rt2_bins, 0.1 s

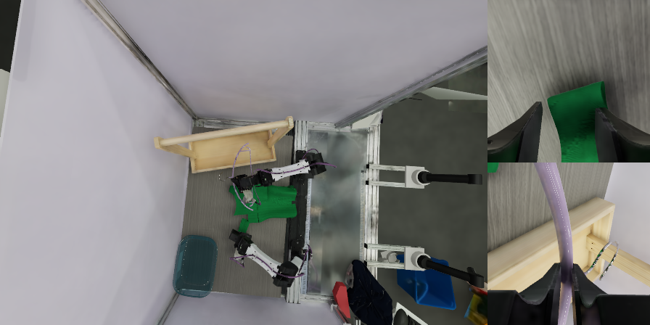R 446 -172 173, 66 31 -68, 67 15 72, 10. L 361 201 28, 7 39 -92, 98 -20 -1, 39. Camera 388 -219 1258, 0 -6 -100, -100 -7 0

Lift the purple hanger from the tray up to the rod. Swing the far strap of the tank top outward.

0 128 136 127 128 130 131 254 128 128 129 128 128 129 32
